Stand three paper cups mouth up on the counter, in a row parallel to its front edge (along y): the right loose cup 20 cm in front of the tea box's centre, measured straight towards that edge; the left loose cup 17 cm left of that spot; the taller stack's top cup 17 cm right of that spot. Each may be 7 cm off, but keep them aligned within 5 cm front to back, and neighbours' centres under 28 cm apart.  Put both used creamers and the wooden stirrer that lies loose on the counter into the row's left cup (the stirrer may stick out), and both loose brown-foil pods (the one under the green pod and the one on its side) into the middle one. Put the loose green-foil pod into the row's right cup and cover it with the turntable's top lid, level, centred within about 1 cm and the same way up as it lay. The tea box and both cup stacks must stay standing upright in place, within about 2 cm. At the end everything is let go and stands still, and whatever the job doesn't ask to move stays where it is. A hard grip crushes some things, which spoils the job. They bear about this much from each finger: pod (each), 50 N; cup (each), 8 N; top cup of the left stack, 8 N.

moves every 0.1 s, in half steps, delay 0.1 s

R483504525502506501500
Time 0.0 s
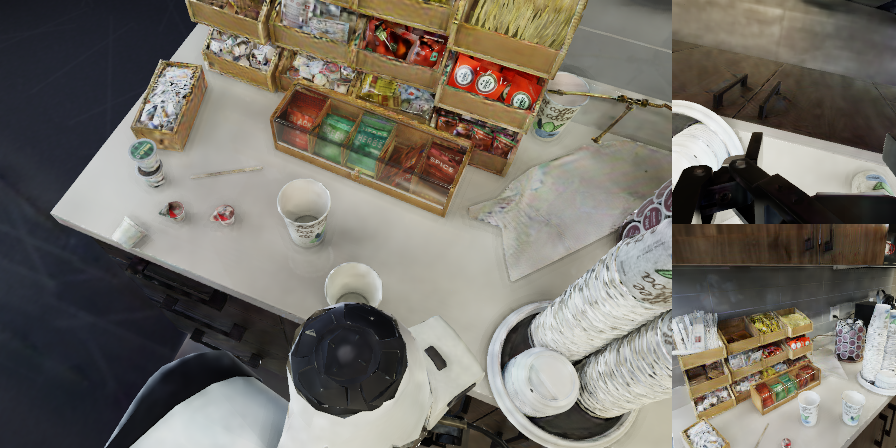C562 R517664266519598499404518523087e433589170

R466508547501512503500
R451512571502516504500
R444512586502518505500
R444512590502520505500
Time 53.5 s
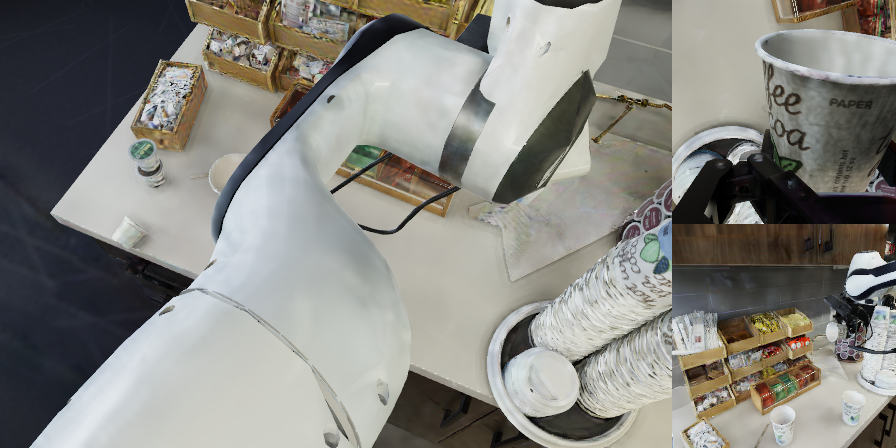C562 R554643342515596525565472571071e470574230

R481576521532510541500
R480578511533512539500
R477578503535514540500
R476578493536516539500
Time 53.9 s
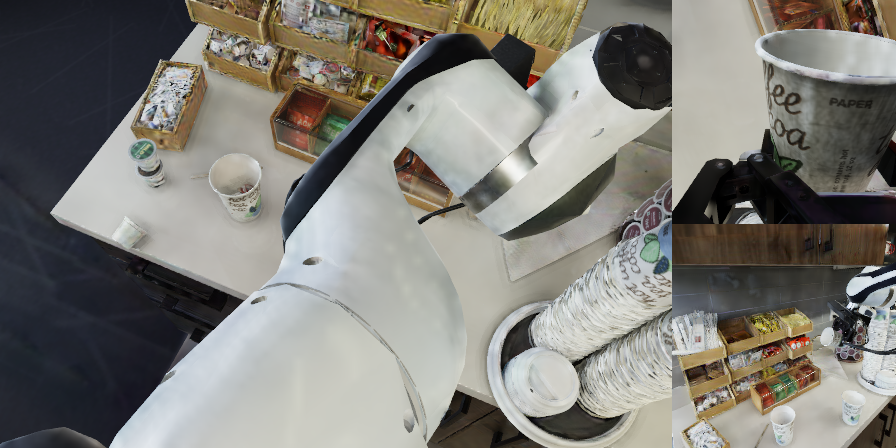C562 R551654348495591542573474564071e475575232

R475576488535518536500
R473576482536522534500
R471576479534522533500
R469576473534524533500
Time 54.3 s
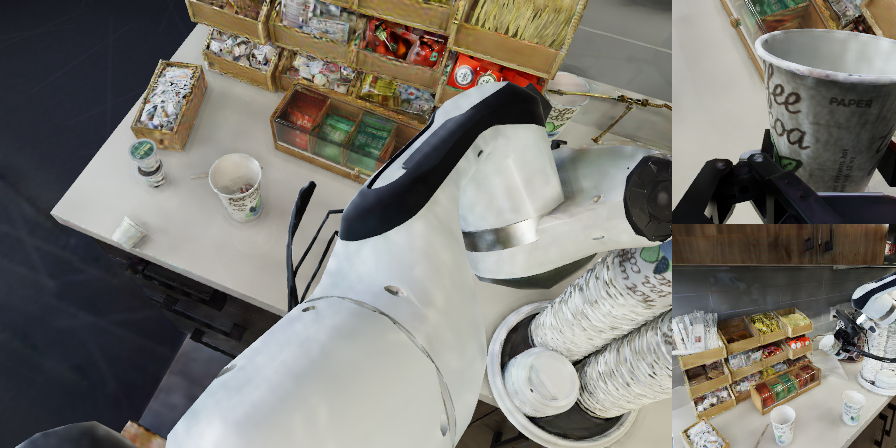C562 R548664349483579559580476555071e477576232

R469576469535524531500
R471576465535526531500
R471576463535526531500
R471576463535526531500
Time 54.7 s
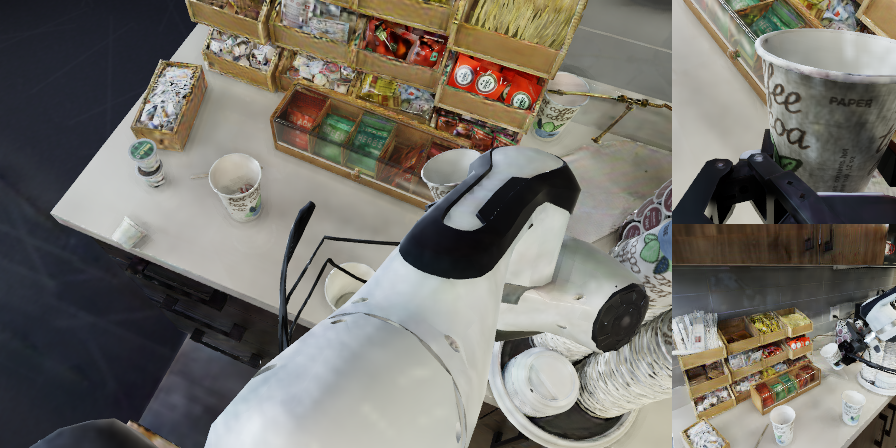C562 R544676348479560578590481539071e479577233

R468572463535526531500
R467564465535522531500
R470554467532520529500
R475544472527516525500
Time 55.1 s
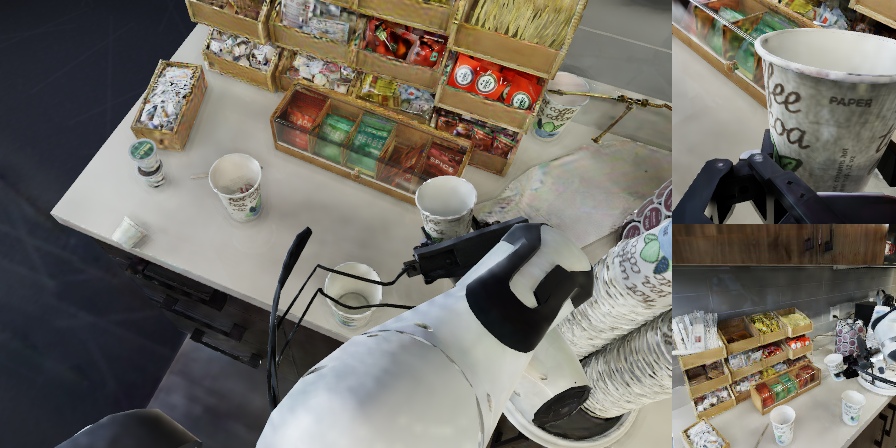C562 R540687345482542589596487525071e483578234

R481526477519510520500
R481518480516508516500
R483512481514508515500
R483512481514508515500
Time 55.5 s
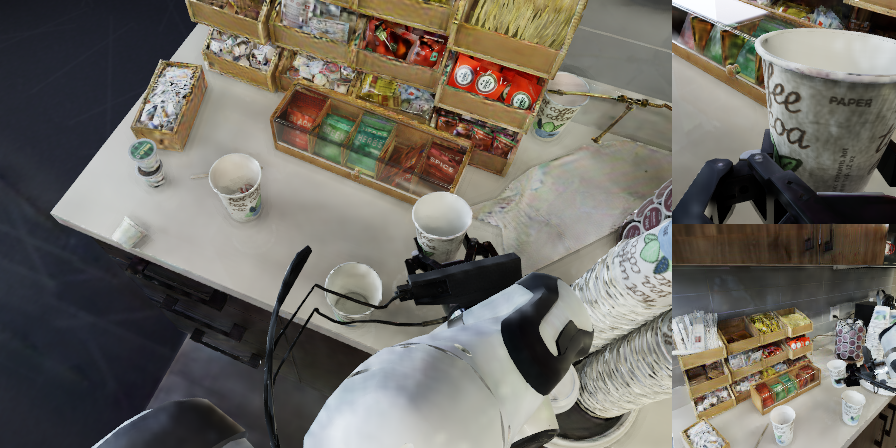C562 R539692344484533593598491520071e487580235

R484514479513508517500
R484514479512508516500
R484514479512508516500
R483514481513508514500
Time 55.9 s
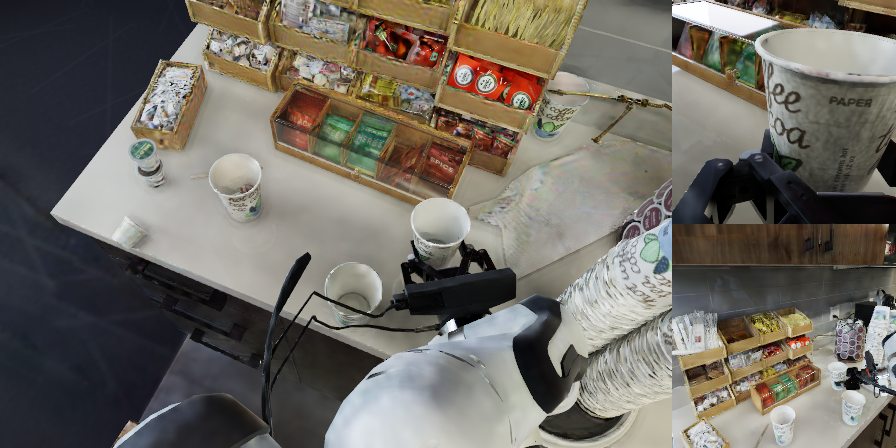C562 R537694343486527595599494516071e490581236

R485508482509506512500
R488504481507504511500
R491498483504502509500
R491494483504502509500
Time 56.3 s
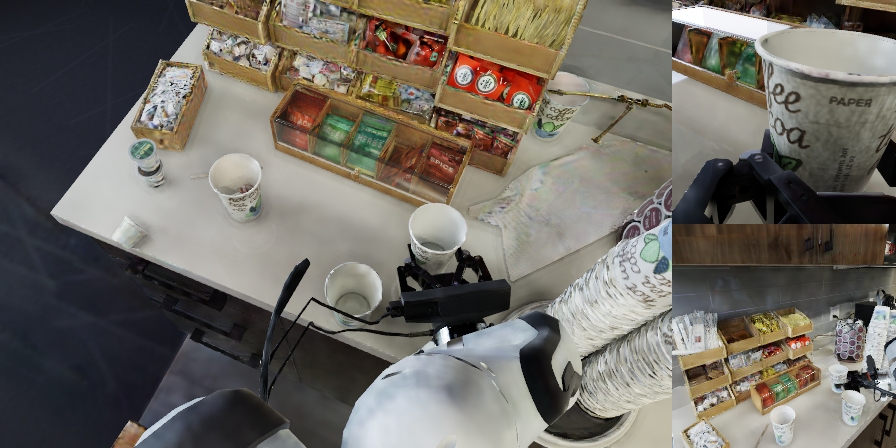C562 R537696343487523596599496514071e492583236

R490492485502502508500
R490492485502502508500
R490494485501502507500
R493494489502502505500
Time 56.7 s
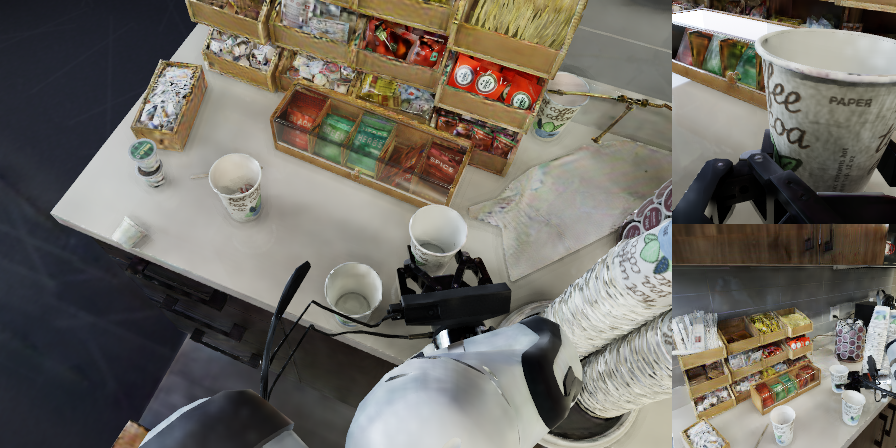C562 R536696342487522597599497514071e492583236

R494492494
R495490497
R496492500
R497494501
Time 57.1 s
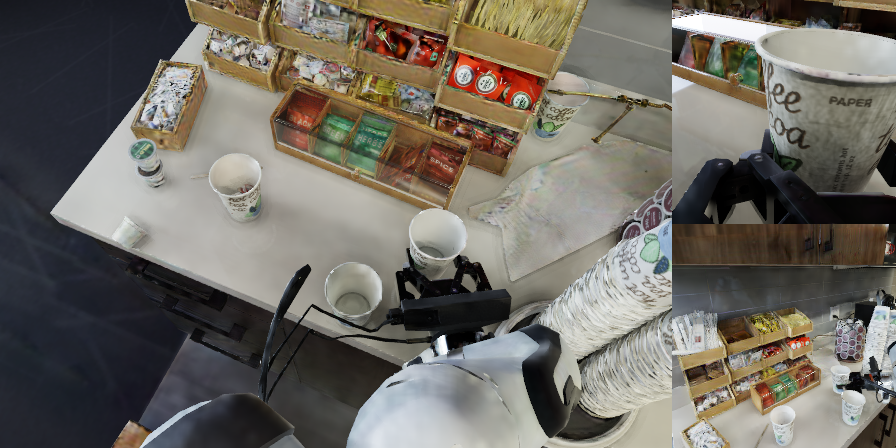C562 R536696341488521597599499513071e492582236

hold
hold
R502504501
R502506501
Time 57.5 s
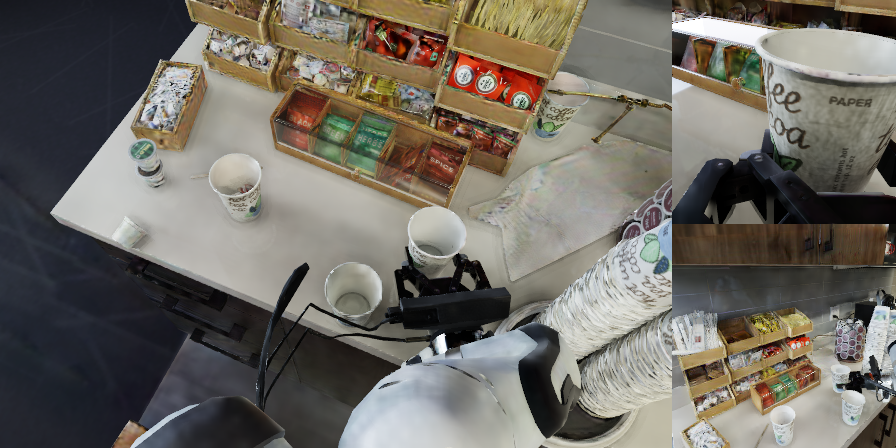C562 R535695340488521597599499513071e492582235

R502504501
R502504501
R502504501
R502504501
R502504501
R502504501
R502516501
R501530498
R501540498
R502548497
R504550498
R505548498
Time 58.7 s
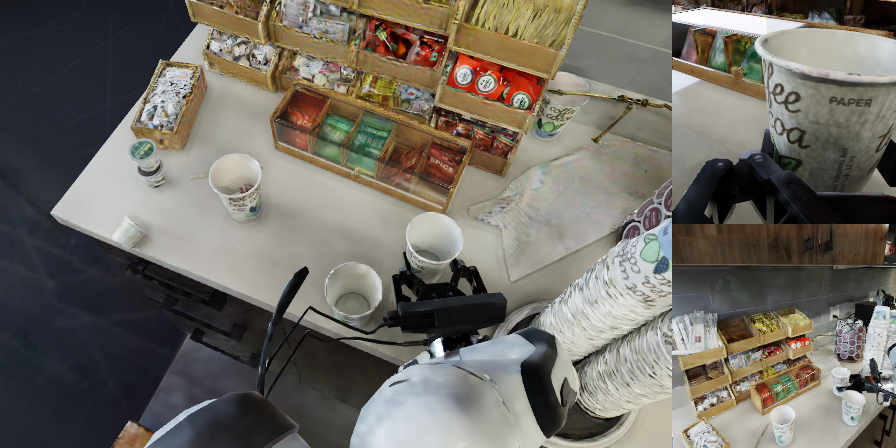C562 R534700339488522597599501513071e494583236

R506538501
R510528503
R510516506504498498516
R512510507504498498517
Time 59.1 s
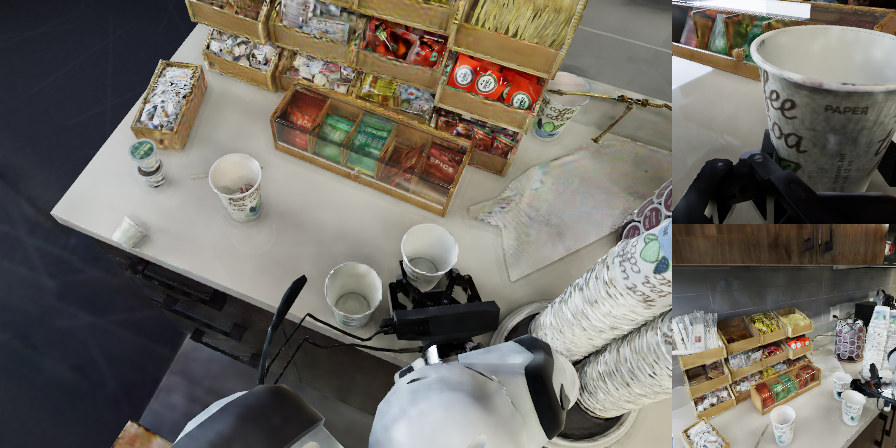C562 R534705339488523596599501512072e497585237

R512504507504498498513
R510504506
R510504506
R509504505
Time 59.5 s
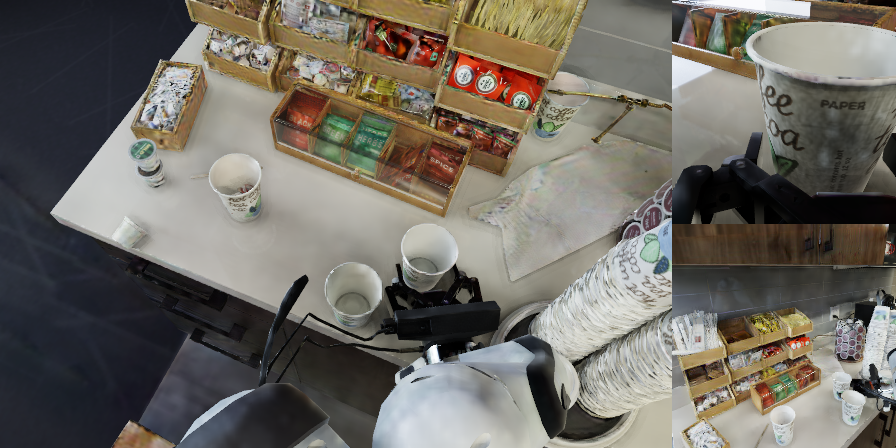C562 R534705339488523597599501512087e497586238

R511496481
R510486455
R507476431
R502468416
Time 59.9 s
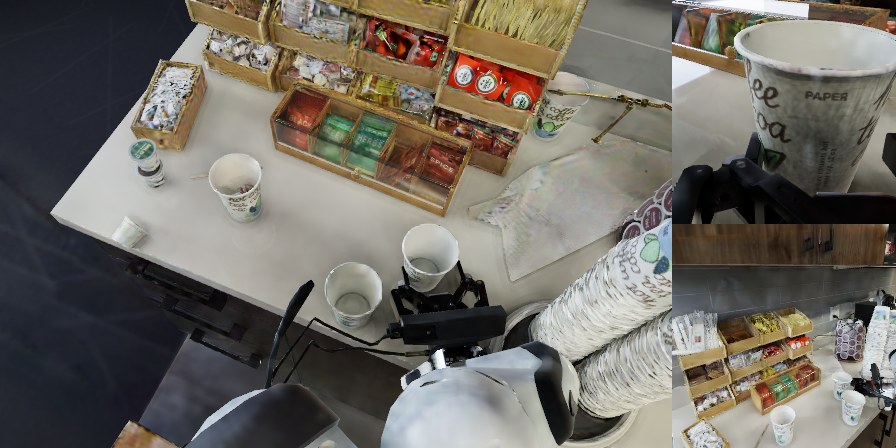C562 R537705337488522597599500512087e498586237

R493460406
R485454404500496500500
R468454406497490501500
R452458411495484502500
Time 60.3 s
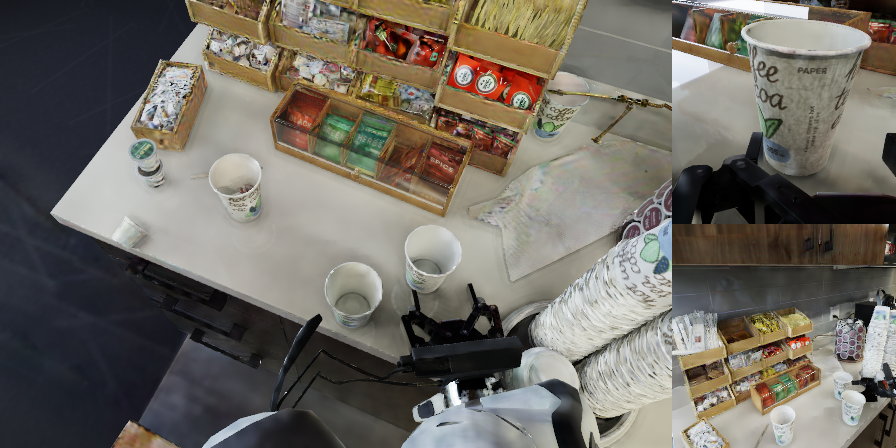C562 R540702323487521597599498513087e496583232

R435464417493478501500
R423468422490476501500
R415470427490472501500
R413472430488472500500
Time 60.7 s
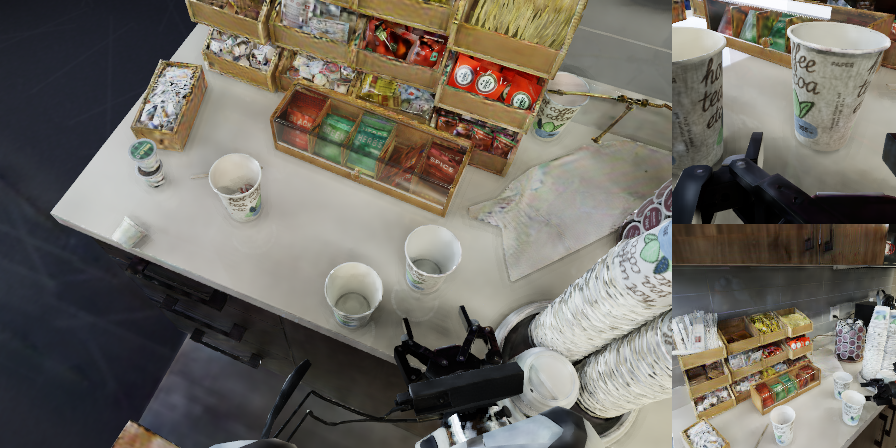C562 R534700314478524594597497523087e492580228

R433474448493480501500
R435474456493482501500
R436474463492482502500
R435476465492480502500
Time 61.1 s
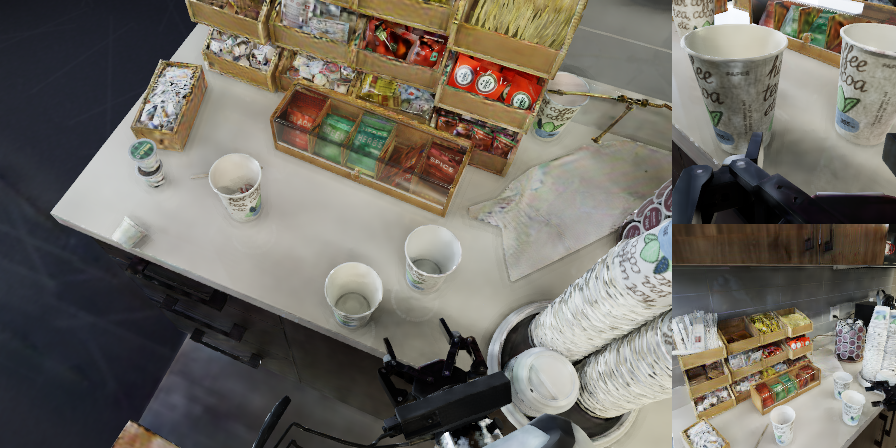C562 R525699307468528591594497534087e487578225

R450478471493486501500
R455478479493488501500
R456480484495490502500
R457480487495490502500
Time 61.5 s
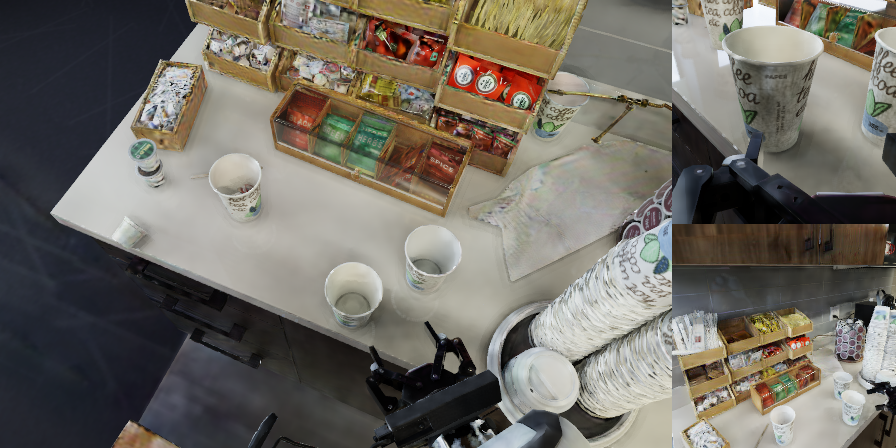C562 R519697305461530587591497541087e483576224

R458482490495490502500
R457482491494490503500
R457482494494490503500
R456484496493490501500
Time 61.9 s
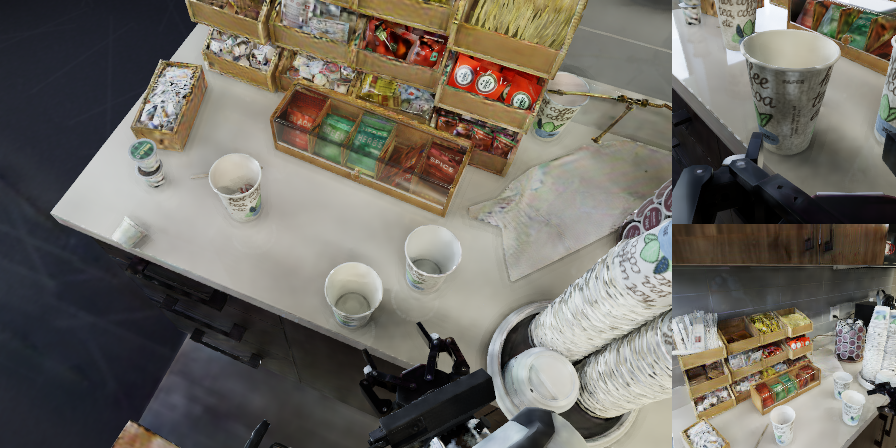C562 R517697304459531586590497544087e481576224

R459484495493490501500
R466486495495492502500
R472488493495494502500
R477490492495496502500
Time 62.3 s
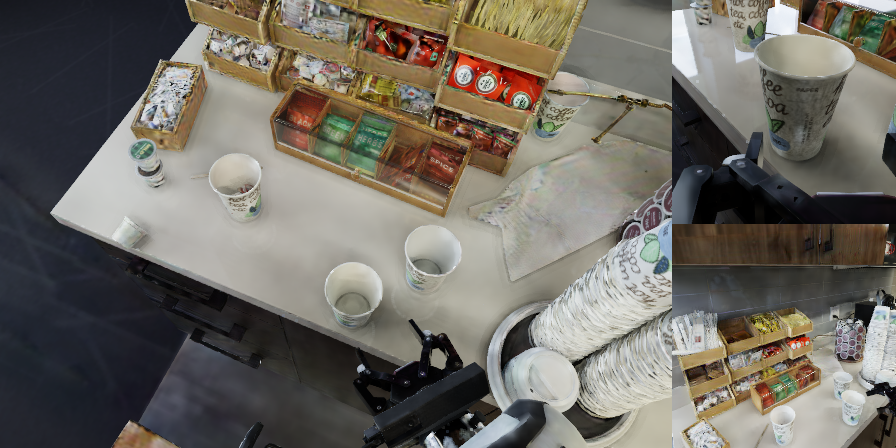C562 R514696304456532584588497547087e480575223

R479490493495498502500
R479490493
R479490493
R481490494
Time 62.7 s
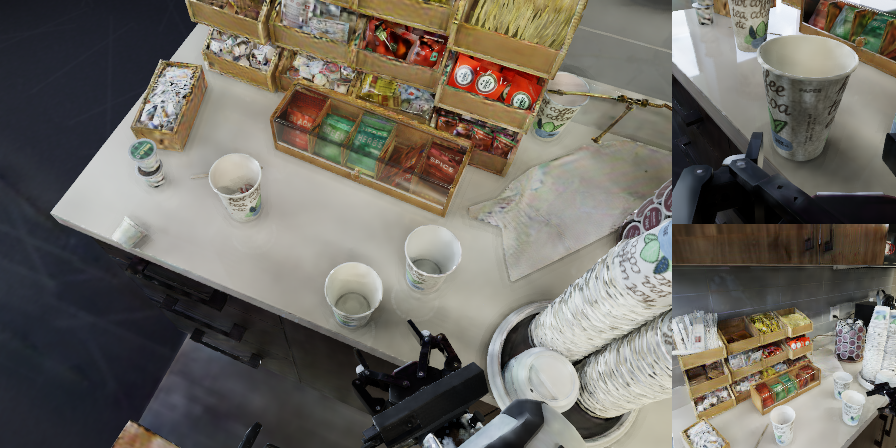C562 R513696304456532584588498547087e479575223

R486492497
R494496499
hold
R503504499
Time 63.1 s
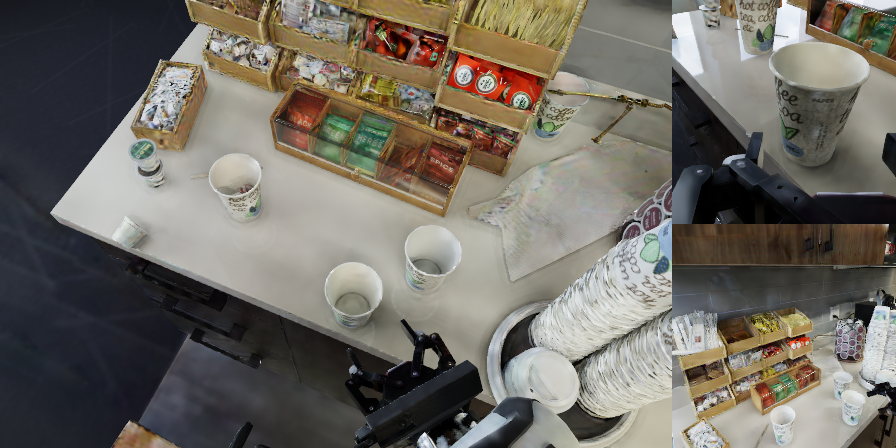C562 R511694303455533583588499548087e475574222

R504508500
R504508500
R504508500
R503506502
R503506502
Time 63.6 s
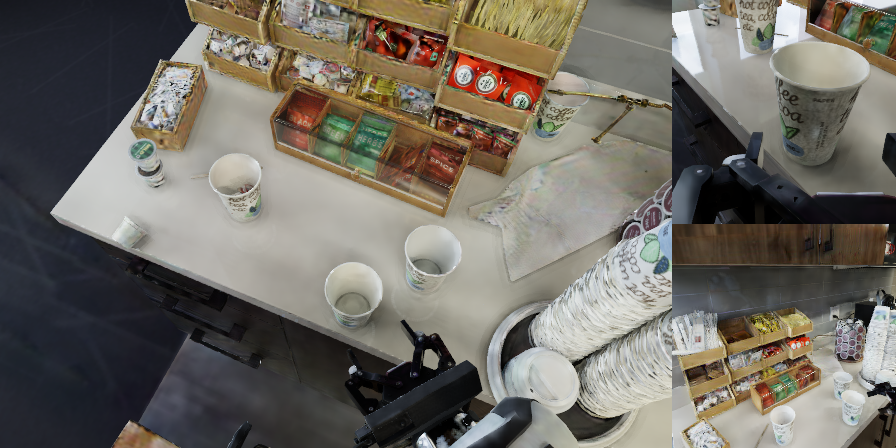C562 R511694303455534583588499548087e475574222

R502504501
R502504501
R503502502
R503502502
R503500502
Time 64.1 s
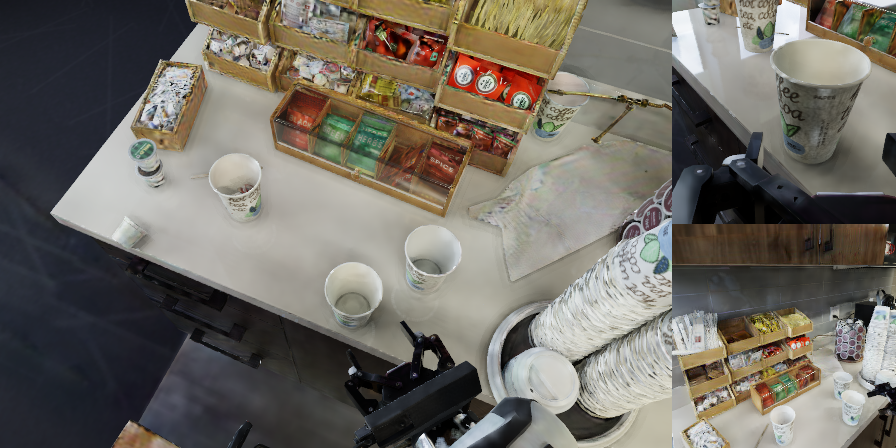C562 R511695303455534583588500548087e475574222

R503500502
R505498503
R503498502
hold
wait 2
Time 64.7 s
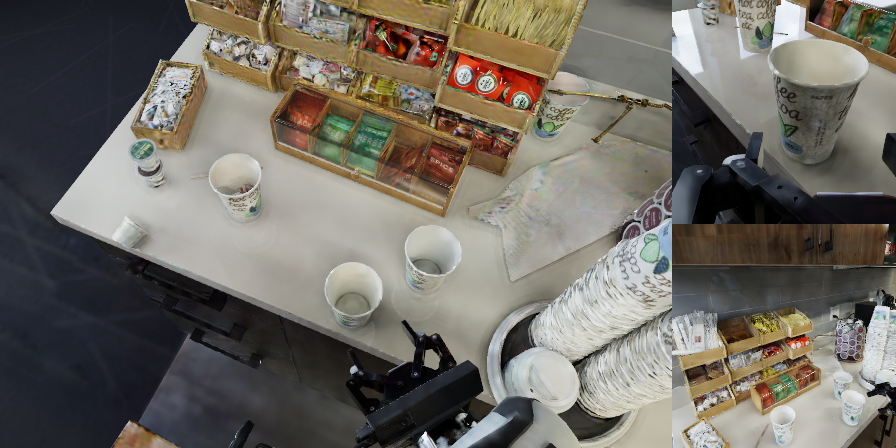C562 R511695303455534583588499548087e476574223

hold
R490508522
R478516543
R471522559
R469526567
R471526567
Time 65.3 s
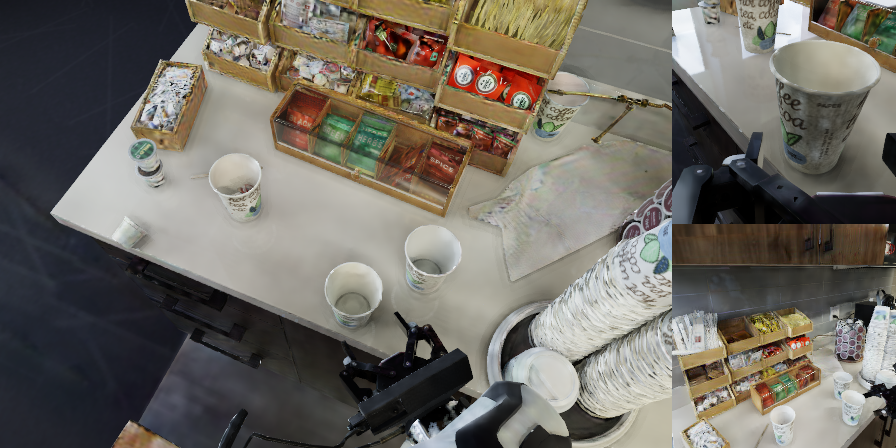C562 R507697309454534582587499549087e477575225

R476526562
R481522554
R484520548
R490516538
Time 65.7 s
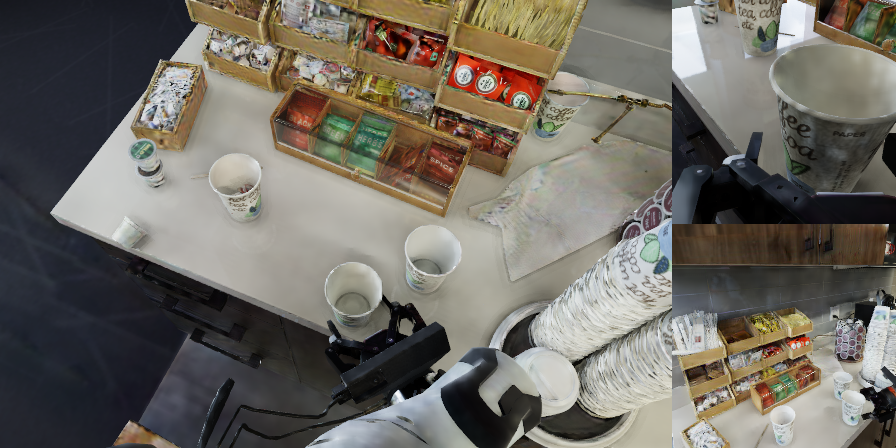C562 R503700317454534582587499550087e479576228

R495512529
R501508519502504501490
R505504512502504501490
R507502508500504500493
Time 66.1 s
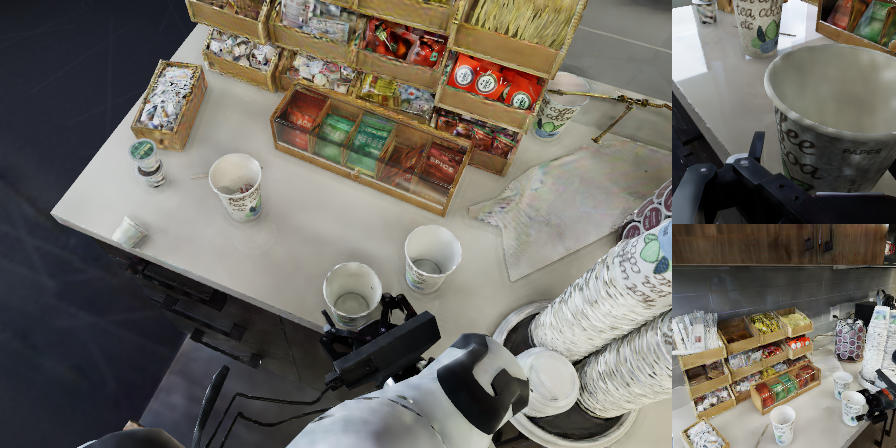C562 R501702321453534582587499550081e481577230

R508500507
R506498506
R504498505
R501484503
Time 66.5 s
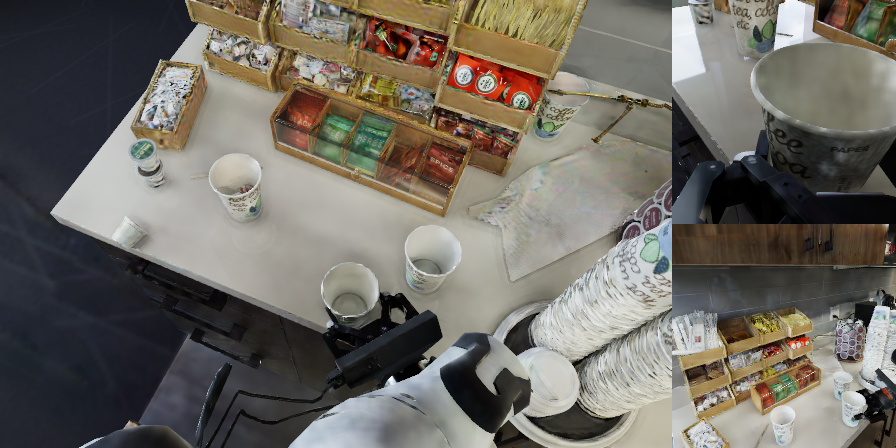C562 R502702321454533582587500549077e481577230

R500468500
R500452500
R499438497
R496430495
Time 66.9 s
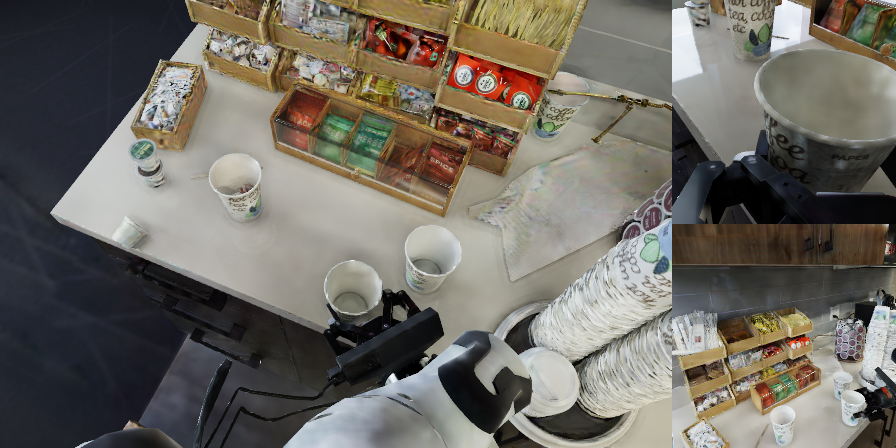C562 R503700322455533583587499548077e480576230

R491428492
R486444488
R482462483
R480478479
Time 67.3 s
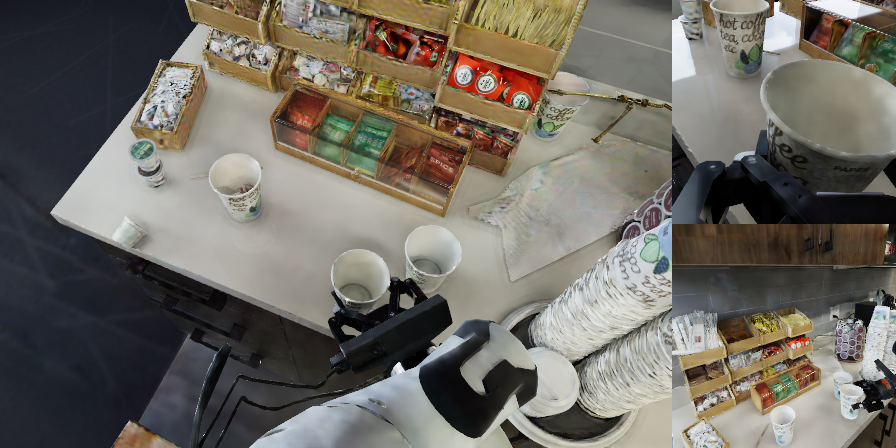C562 R505691324457533584588497547077e474574227

R480488479
R480490479497496505500
R484490484
R493488489
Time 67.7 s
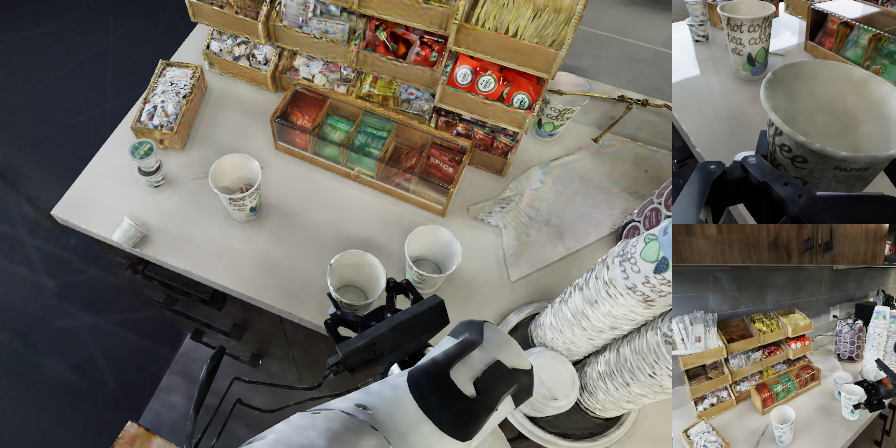C562 R503691323455534583588499548077e471574226

R499490493
R503494495
R504498498
R504502500
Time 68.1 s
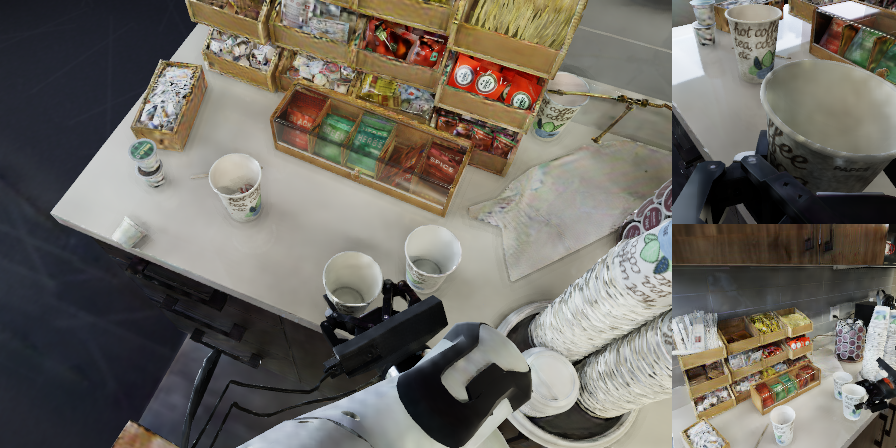C562 R502690321454534582587500549077e470573225

R503502502
R503502502
R502504501
R502504501
R501504503
R501504503
R501504503
R501504503
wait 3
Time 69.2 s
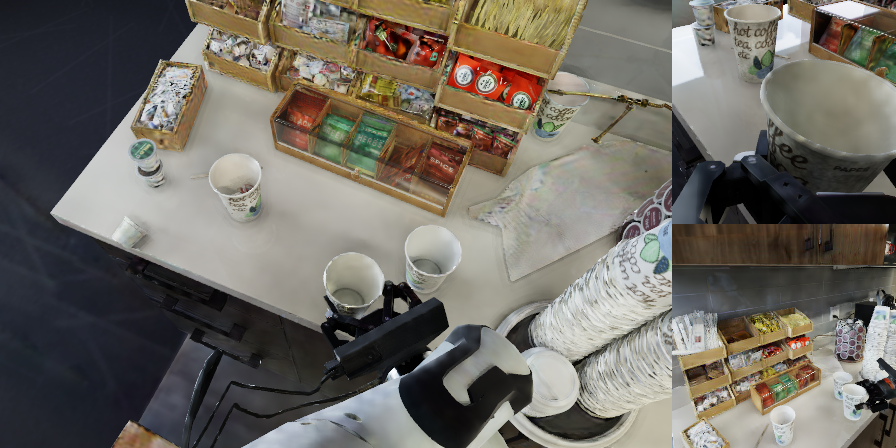C562 R502690321454534582588500548077e470573225

R502498504
R502498504
R502498504
hold
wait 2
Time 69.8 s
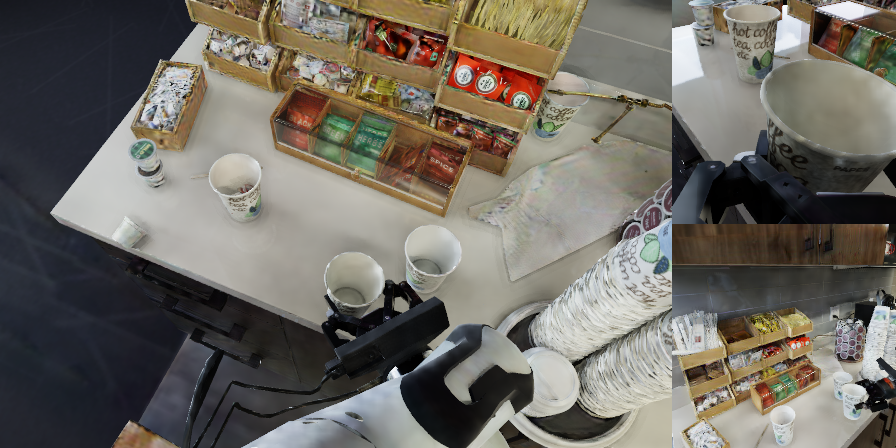C562 R502690321454534582587500549077e470573225

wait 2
R493500528501506498500
R487500559502514497500
R482502584503518495500
R482506572498516495500
R480508576497516494500
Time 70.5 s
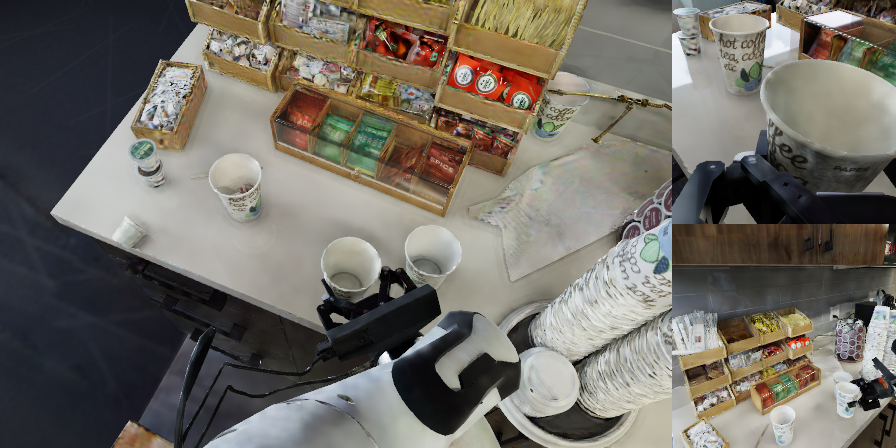C562 R500689330459531586590498544077e469573227

R484508581497520494500
R485508591498522495500
R486510573498518495500
R486516573496518495500
